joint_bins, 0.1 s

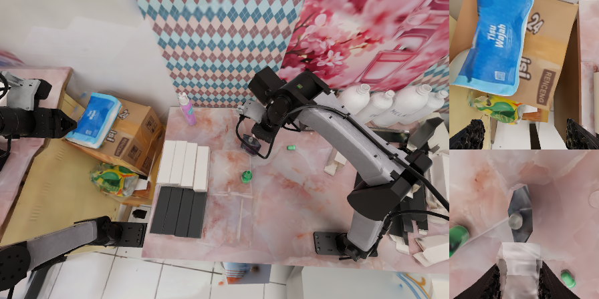R joints 41 121 124 -81 -2 -20, 329 -99 169, 11 15 -98, 88 -48 2, 25. L joints 12 77 99 -85 6 11, 274 441 301, 46 0 -89, -1 -100 0, 59. Camera 50 -2 712, 37 3 -93, 4 -100 -2

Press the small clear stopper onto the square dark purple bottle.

128 129 130 129 128 128 0 128 128 128 128 128 128 164
